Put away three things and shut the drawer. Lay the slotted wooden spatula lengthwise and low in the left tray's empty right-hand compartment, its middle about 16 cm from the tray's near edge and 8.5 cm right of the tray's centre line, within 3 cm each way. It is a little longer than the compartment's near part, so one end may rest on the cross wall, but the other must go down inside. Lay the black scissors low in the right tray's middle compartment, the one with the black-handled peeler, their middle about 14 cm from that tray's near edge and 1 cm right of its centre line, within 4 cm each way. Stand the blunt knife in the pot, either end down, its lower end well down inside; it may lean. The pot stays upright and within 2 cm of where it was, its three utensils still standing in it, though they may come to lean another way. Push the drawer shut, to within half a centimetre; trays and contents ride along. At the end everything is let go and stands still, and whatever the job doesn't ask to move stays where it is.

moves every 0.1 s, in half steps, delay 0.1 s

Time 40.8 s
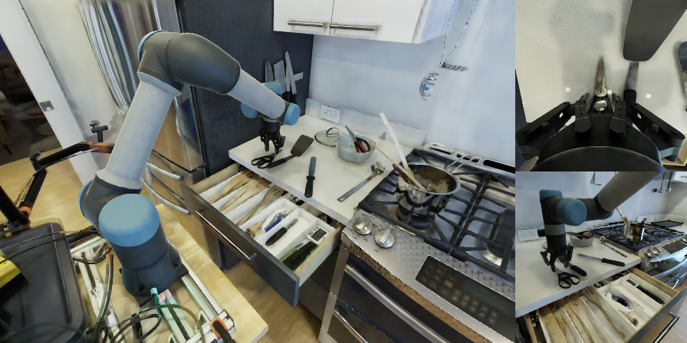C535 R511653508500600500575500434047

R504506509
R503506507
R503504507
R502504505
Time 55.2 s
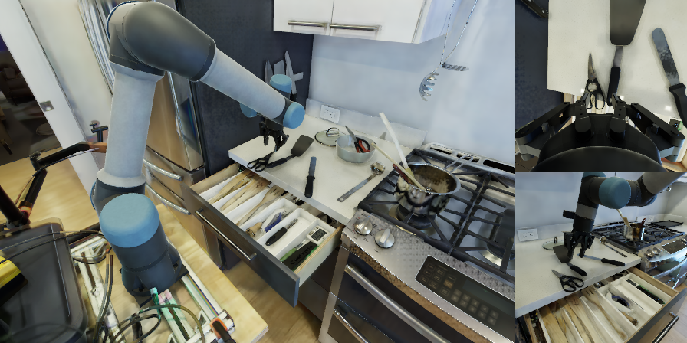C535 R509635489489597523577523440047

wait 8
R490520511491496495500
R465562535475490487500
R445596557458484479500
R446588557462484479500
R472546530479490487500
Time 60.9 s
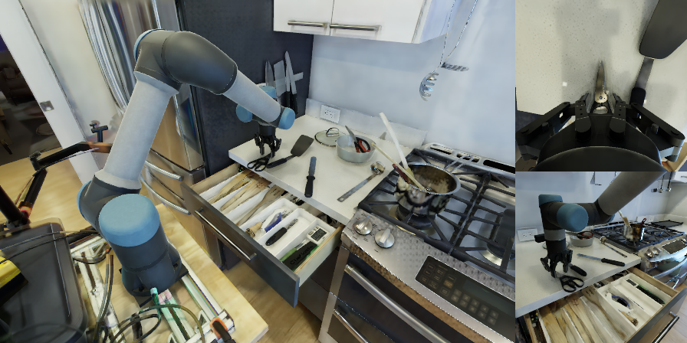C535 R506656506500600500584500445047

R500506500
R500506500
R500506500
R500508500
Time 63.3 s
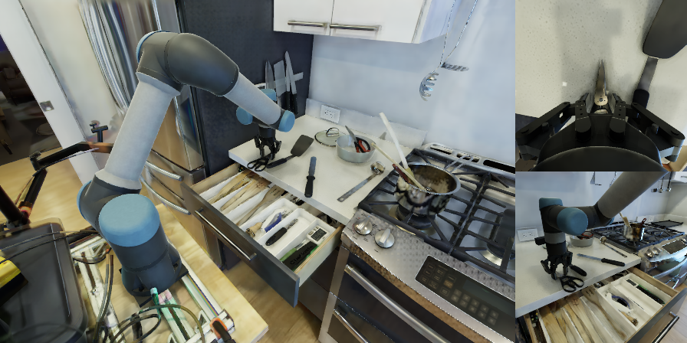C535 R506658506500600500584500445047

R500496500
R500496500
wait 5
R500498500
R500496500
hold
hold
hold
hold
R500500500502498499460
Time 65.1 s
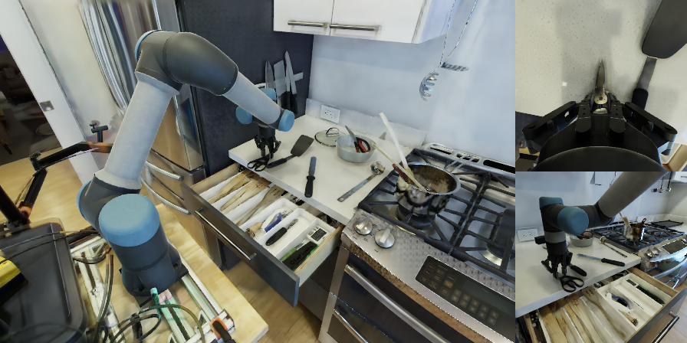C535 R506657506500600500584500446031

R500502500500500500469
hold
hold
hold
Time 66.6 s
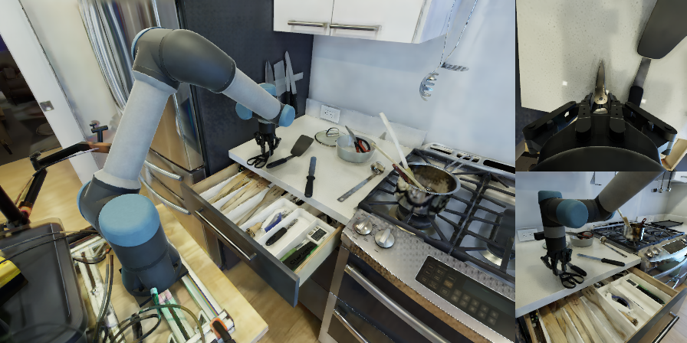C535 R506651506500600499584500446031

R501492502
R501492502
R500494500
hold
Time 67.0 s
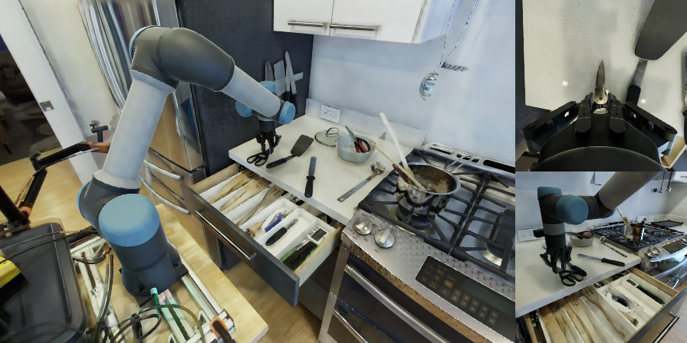C535 R506650506500600500584500446031

hold
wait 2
R502476479506502504490
R504450459513504505490
R507436436520506511490
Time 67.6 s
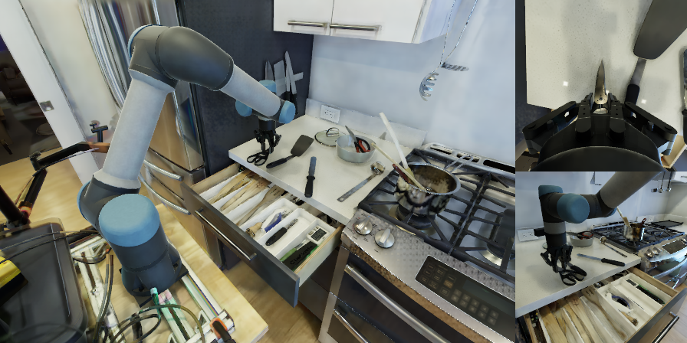C535 R506646503498600503583503445031

R509440431525506511490
R511446427526506515490
R514446428525508513490
R510466454517506510490
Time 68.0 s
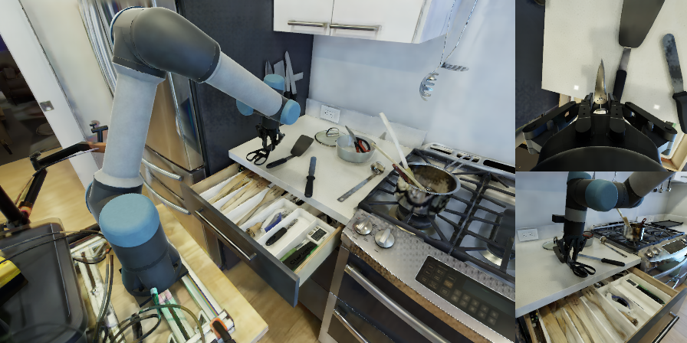C535 R507636491491598519580518443031

R504486479508502503490
hold
hold
hold
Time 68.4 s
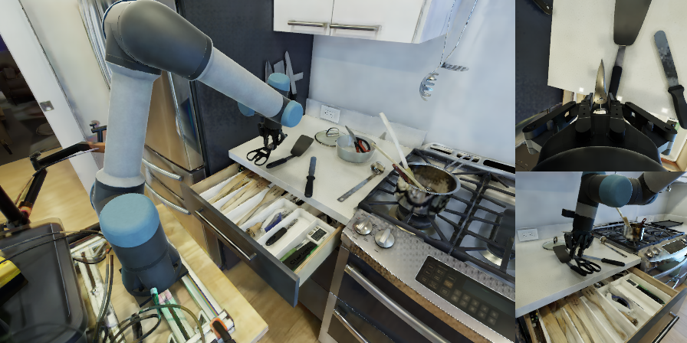C535 R508633488490597522580521443031

R510510483
R534530434500502504490
R564556369503502507490
R578578310508502512490
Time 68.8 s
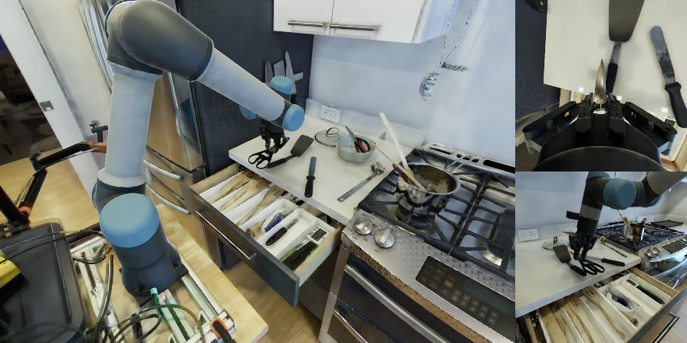C535 R513638478488597522579523443031

R569588275511502510490
R544588264516504511490
R518578275518506507490
R496564307519506504490
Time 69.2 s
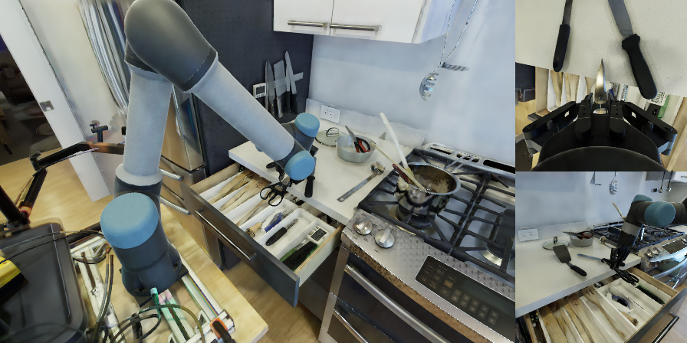C535 R522654437482593531576533444031

R482546355516506502490
R483528411512504501490
R492512462
R498502490
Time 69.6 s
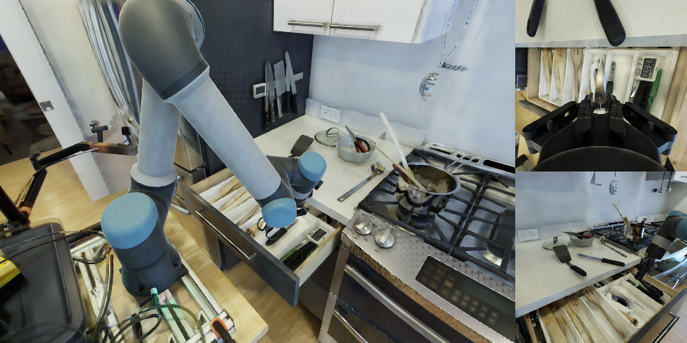C535 R520660417482590539574539445031

hold
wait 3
R503512503
R505524507
R505522507
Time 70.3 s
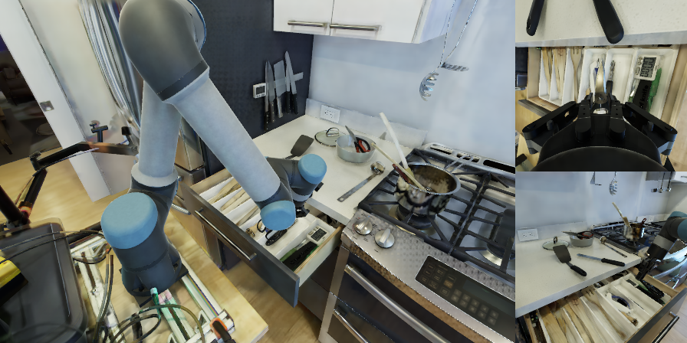C535 R520662417482590539574539445031

R505522507
R507524506
R507522506
R508520508
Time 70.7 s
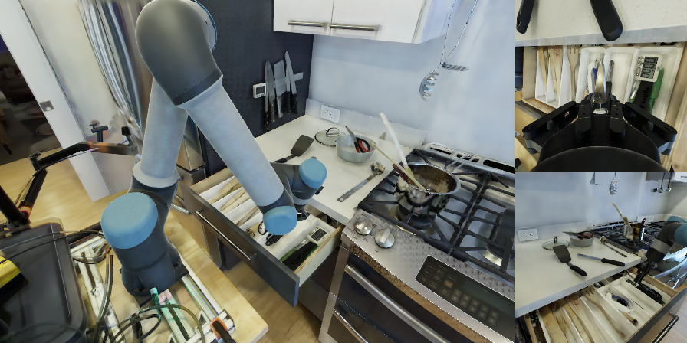C535 R521666418482590539574539445031

R509522509
R508520508
R507522506
R508524508
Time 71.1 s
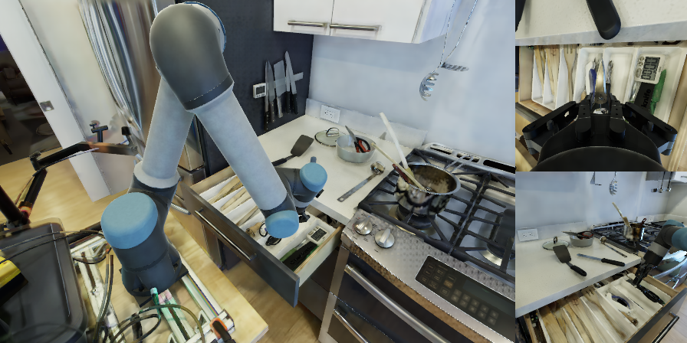C535 R521669419482590539574539445031

R508522508
R508520508
R510522507
R507522506
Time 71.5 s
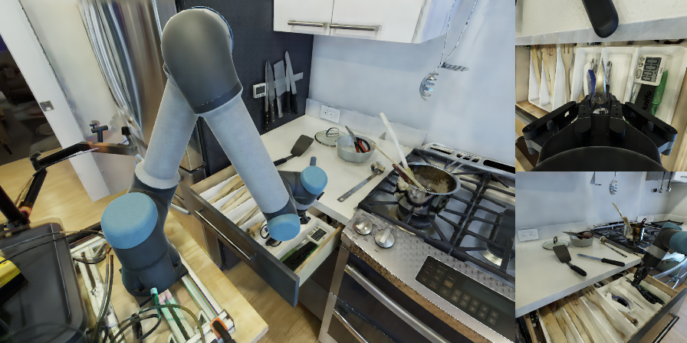C535 R522673420482590539574539445031

R506520504
R504520505
R504524505
R504522505
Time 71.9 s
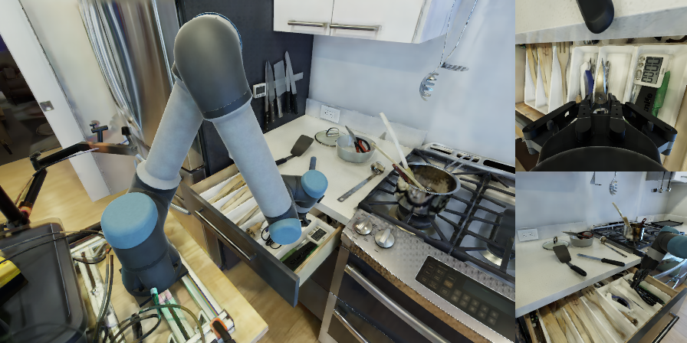C535 R523677421482590539574539445031

R503520503
R503518503
R501516502
R501516502
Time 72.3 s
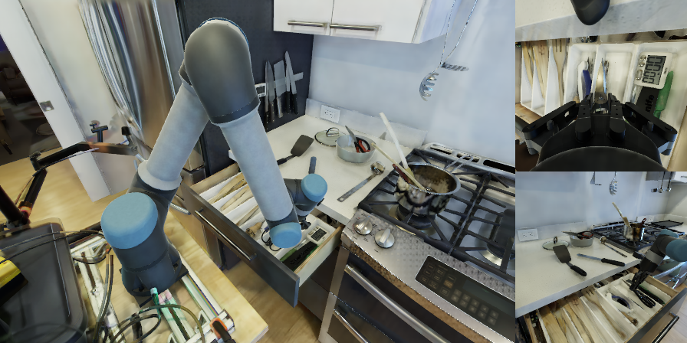C535 R523680421482590539574539445031

R501516502
R501514502
R503512501
R503512503
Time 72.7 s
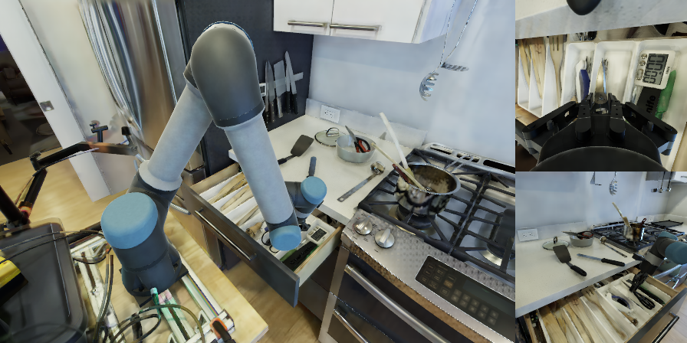C535 R523682421482590539574539445031

R503512503
R501508502
R501506502
R501506502
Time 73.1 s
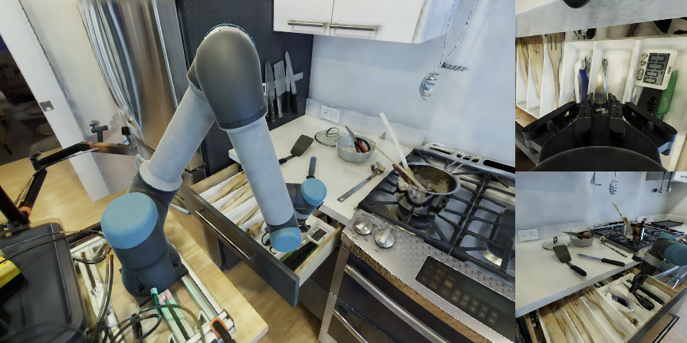C535 R523683421482590539574539445031

R503508501
R503508501
R503508501
R503508501
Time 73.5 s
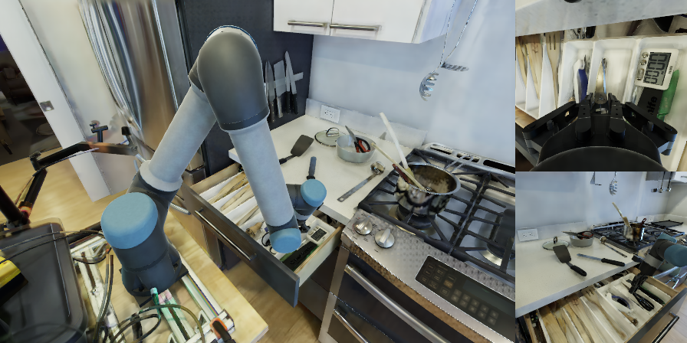C535 R523684421482590539574539445031

R503508501
R503508501
R503508501
R503508501
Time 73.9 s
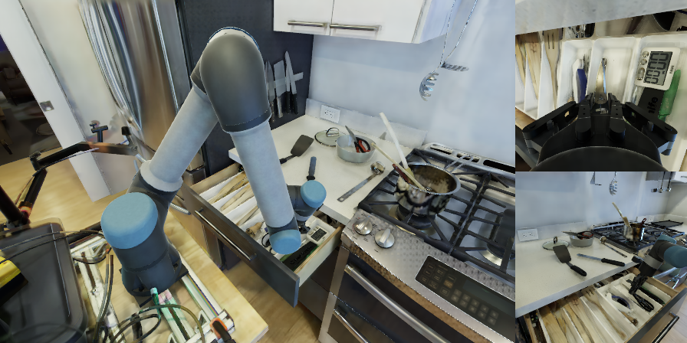C535 R523685421482590539574539445031

R503508501
R503506501
R503504501
hold
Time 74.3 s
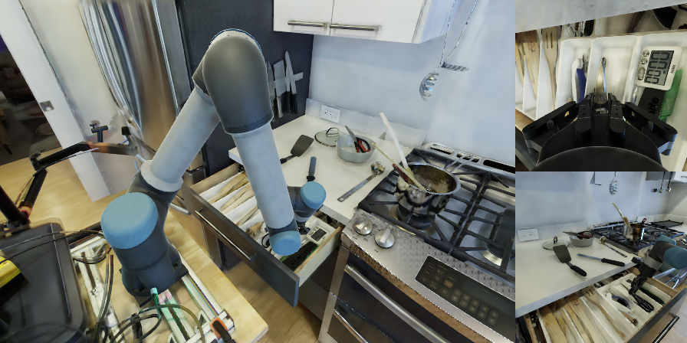C535 R523686421482590539574539445031

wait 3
R500500500500500500514
R500500500500500500511
R500500500500500500511
R500500500500500500505
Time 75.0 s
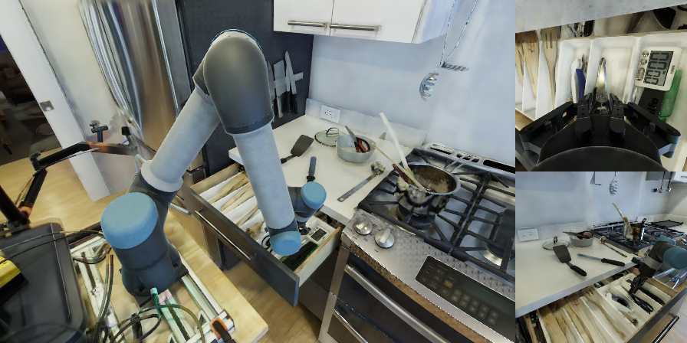C535 R524686421482590539574539445043

hold
hold
hold
hold
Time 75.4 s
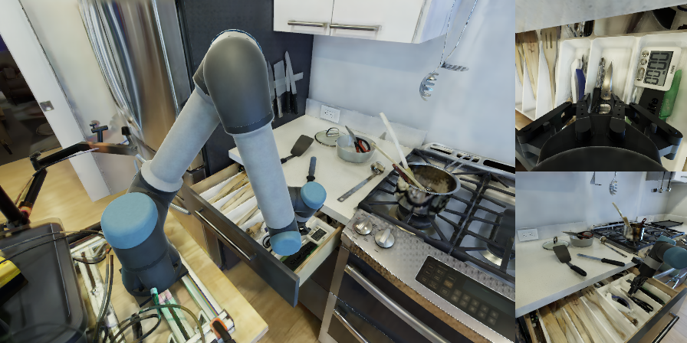C535 R524686421482590539574539445042

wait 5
R505458487
R512414473
R514378483495498498500
R512378503490494498500
R518380531479486496500
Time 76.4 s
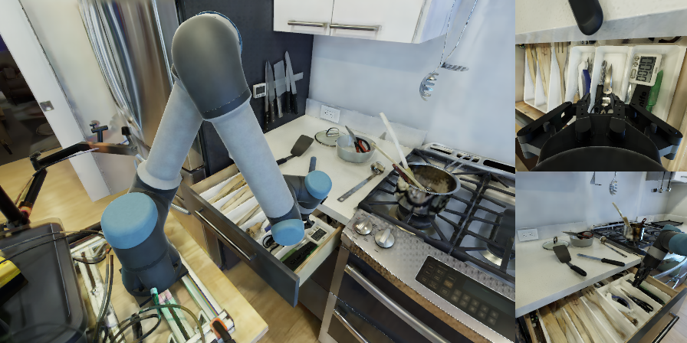C535 R525669419482591537575537445042

R526386543472480495500
R529388555467476495500
R529388555467476495500
R518426536479484496500
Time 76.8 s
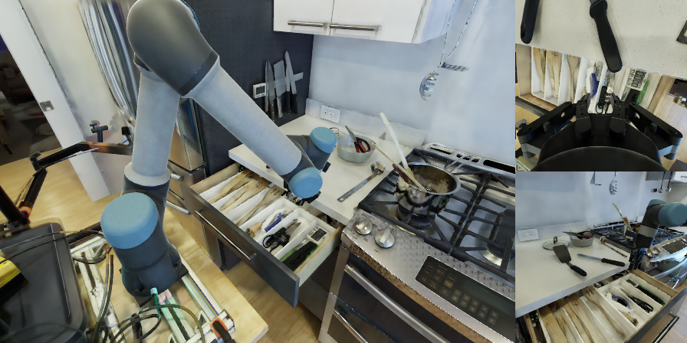C535 R530649428480597516583525450042

R508466514490494498500
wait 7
R506500504
R518502516494496501500
R538504536487490501500
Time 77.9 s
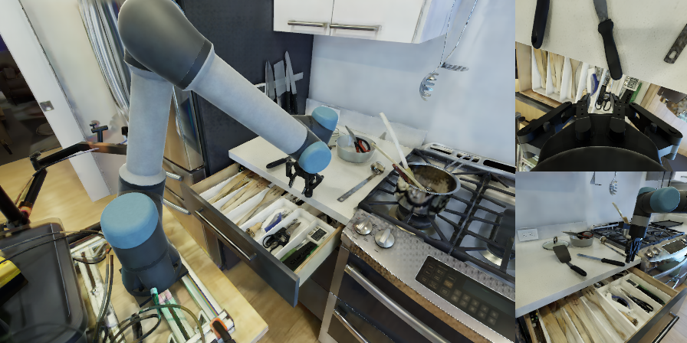C535 R532645430481598511584522451042

R555508559478484501500
R565510578474482501500
R566514595470478500500
R561518608469478499500
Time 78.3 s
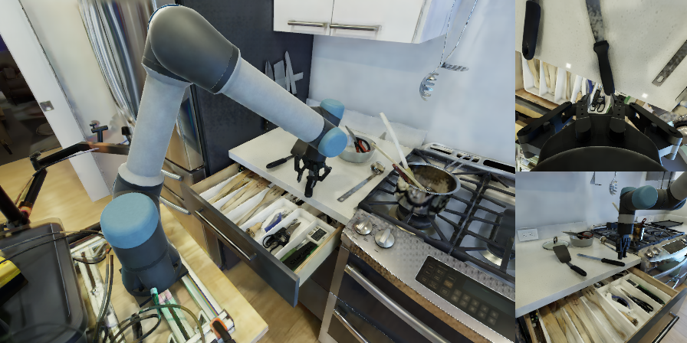C535 R543646442480598494589515457042

R555522618467476495500
R540524620469476494500
R529522614471476493500
R516522600475480493500
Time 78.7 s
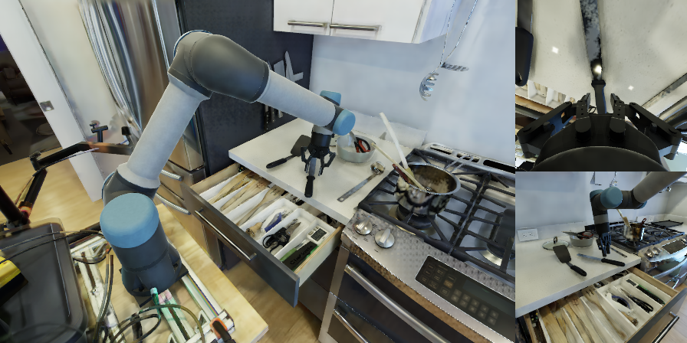C535 R552649463486595473595505469042

R509520579482484495500
R503516551489490496500
R500510524496496500500
R496508506
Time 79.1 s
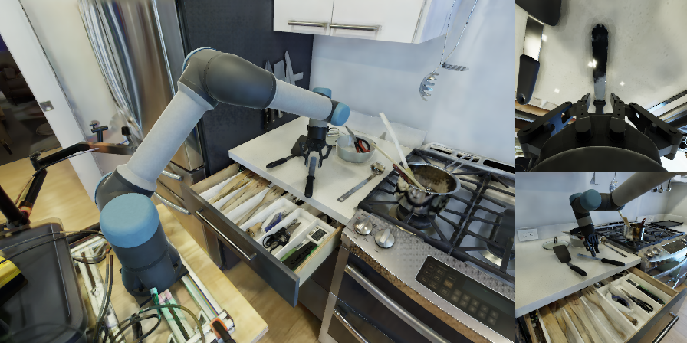C535 R553651474492593464597500476042

R498506501
R498506501
R499506503
R498506501
R498504501
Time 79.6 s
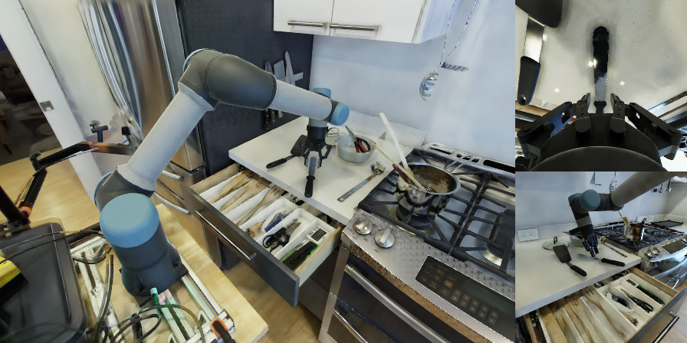C535 R553651474491593464597500476042

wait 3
R501506502
R499508503
R499510503
R499508503
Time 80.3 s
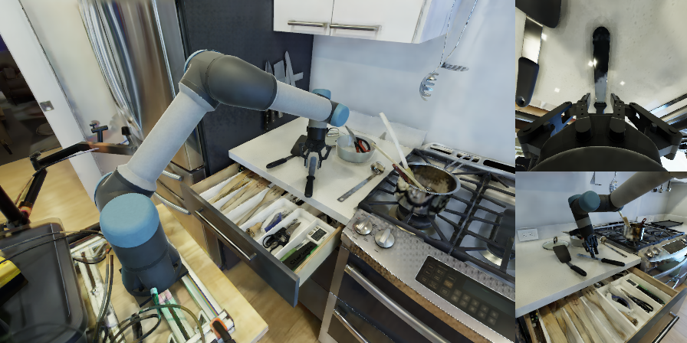C535 R553652474491593464597500476042

R501510502
R498508501
R498506501
R498506501
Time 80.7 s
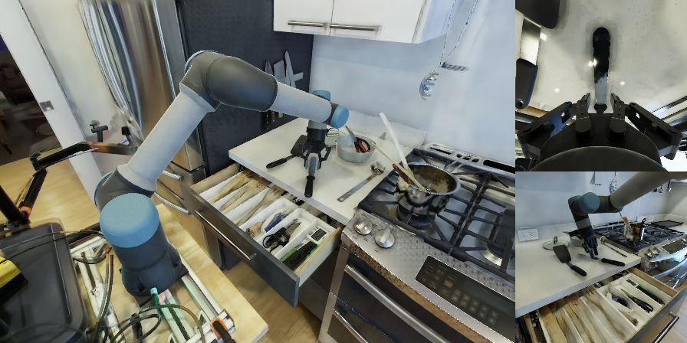C535 R552654474491593464597500476042

R501506502
R501506502
R500506500
R500506500
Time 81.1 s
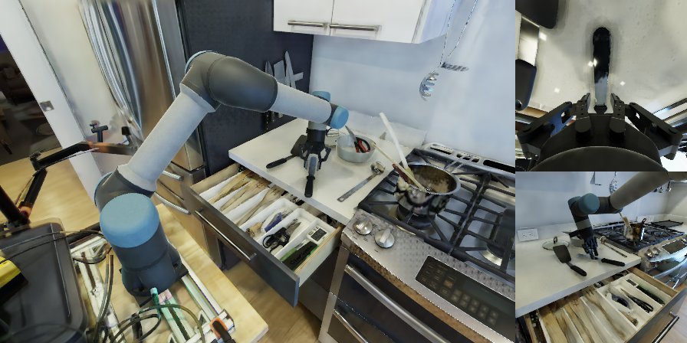C535 R552654475491593464597500476042

R500508500
R501508502
R500508500
R500508500
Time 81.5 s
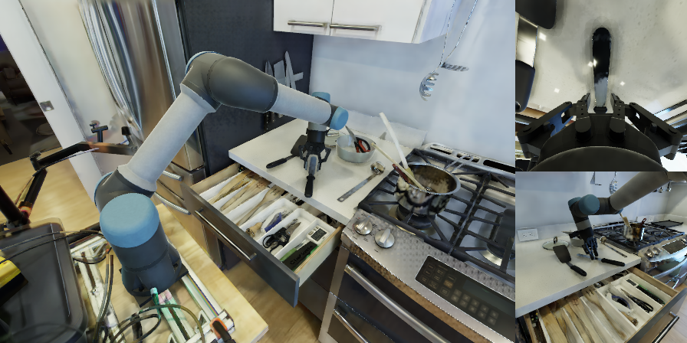C535 R553655475491593464597500476042

R500506500
R500504500
hold
hold
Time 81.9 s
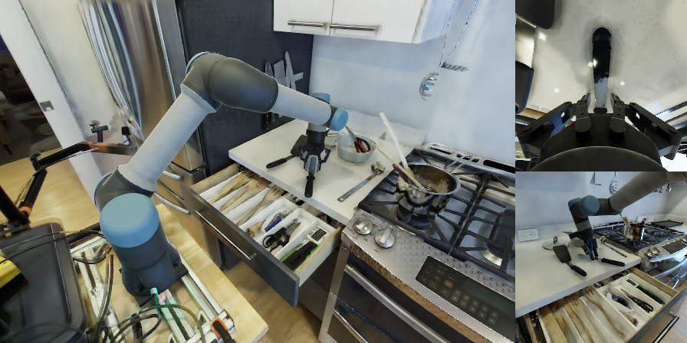C535 R553656475491593464597500476042

hold
R500502500500502500460
R500502500500502500460
R500500500500502500461
R500498500500500500476
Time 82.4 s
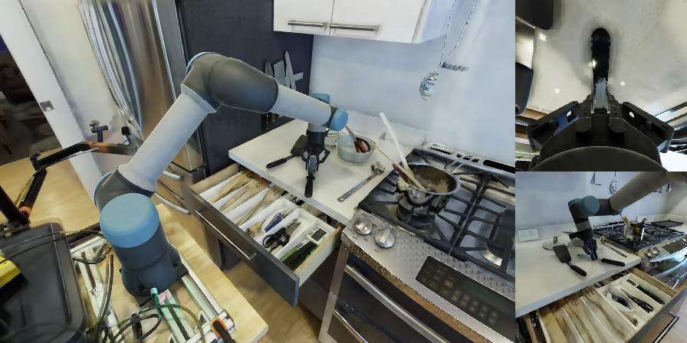C535 R552656475491593464597500475025

R500498500500500500475
R500498500500500500475
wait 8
R504456489503500497490
R506414478505502496490
R520384465517506490490
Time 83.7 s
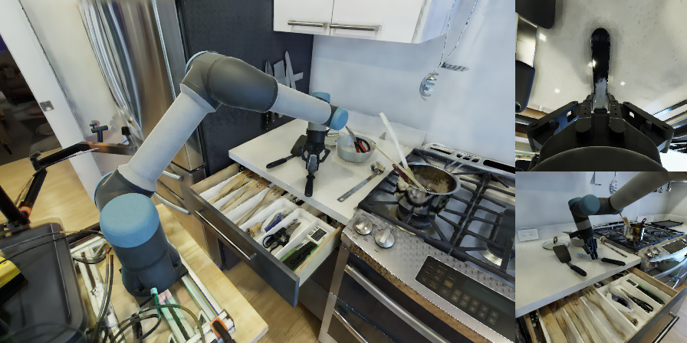C535 R553650473492593465597499475025

R533390461527508488490
R542394457535510485490
R545394458535510485490
R545392458534510483490
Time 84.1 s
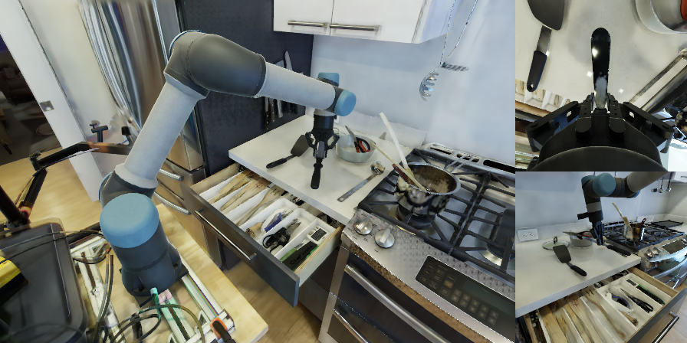C535 R559630466498599483595496469025

R545392458534510483490
R543392459534510483490
R543394459535510485490
R545394458534510483490
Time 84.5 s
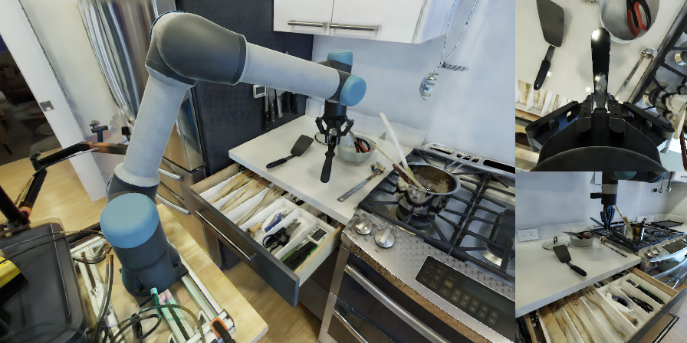C535 R567611459508600505592494462025

R545394458534510483490
R545394458534510483490
R543394459535510485490
R544394456535510485490
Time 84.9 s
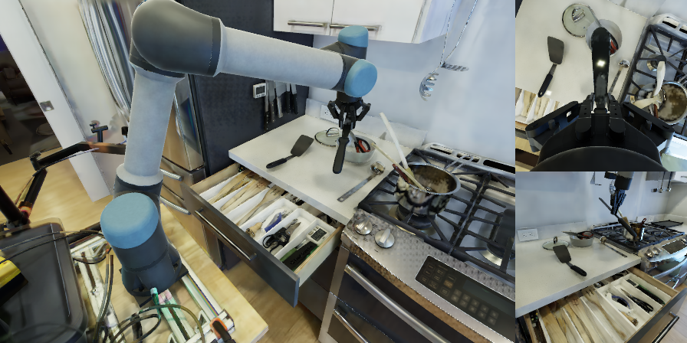C535 R576591452519595525589494454025

R544392456534510483490
R544392456534510483490
R543392459534510483490
R543394459534510483490
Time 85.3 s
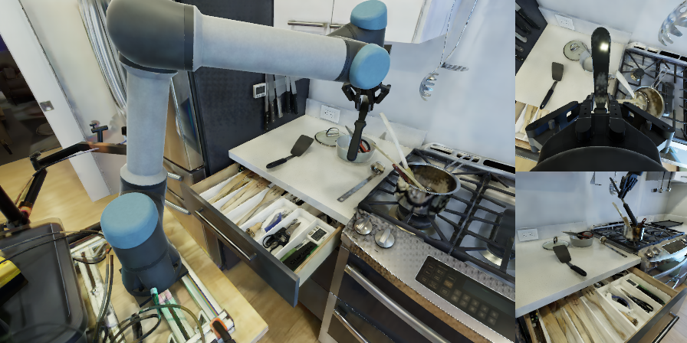C535 R584572444531585543585496448025

R545394458534510483490
R527432473522508490490
R511470486511504495490
hold
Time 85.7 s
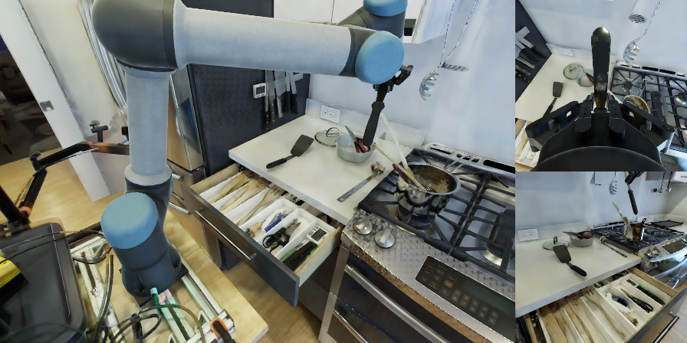C535 R589559439539575553582498443025

hold
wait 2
R512502497502500499490
R539506485509504496490
R579514467521510493490
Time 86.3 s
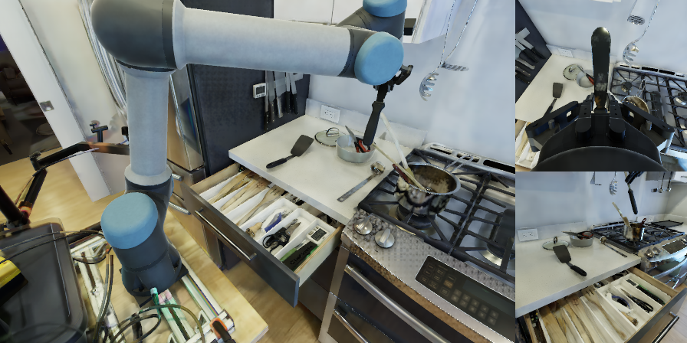C535 R591559438540574554582498443025

R614520445530514489490
R632530424536516486490
R636534402538514483490
R626542385539514480490
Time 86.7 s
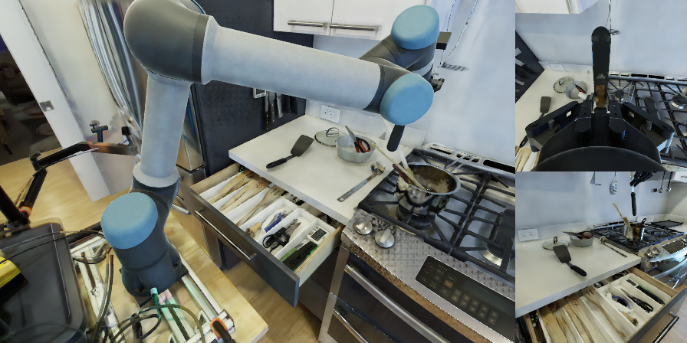C535 R613562426551557564576504435025

R610544377538510481490
R584546379532508484490
R561544390527504486490
R539540410518502487490
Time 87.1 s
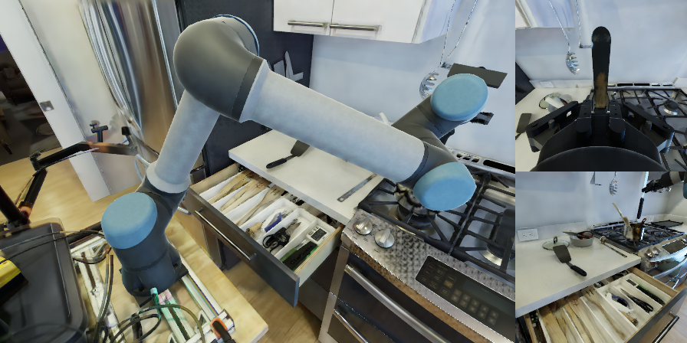C535 R629570404560536571574509433025

R522528440512502492490
R509516472505500498490
R503508492
R502506499
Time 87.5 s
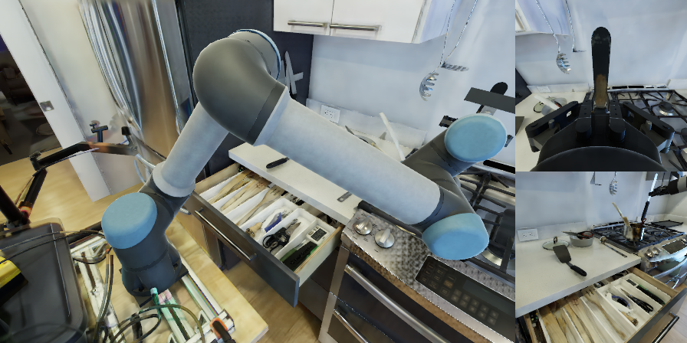C535 R632572397561531573574510433025

R502506499
R502506499
R502504499
hold
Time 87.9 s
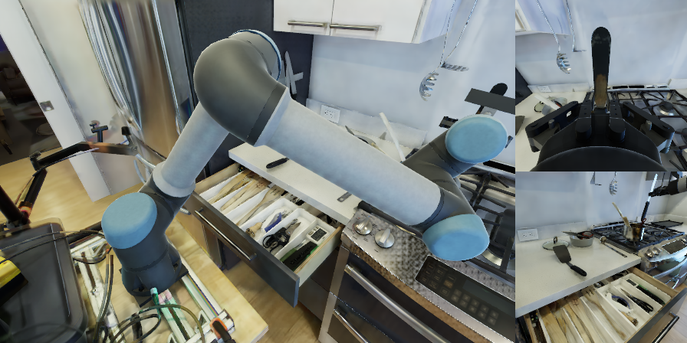C535 R632573397561531573574511433025

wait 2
R504536498
R506616499
R503688501
R496678502
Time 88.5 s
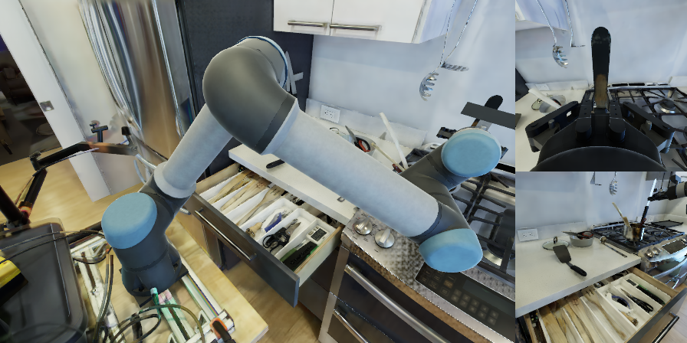C535 R633590397562531573574510433025

R495598502
R496528502
R496502502
hold
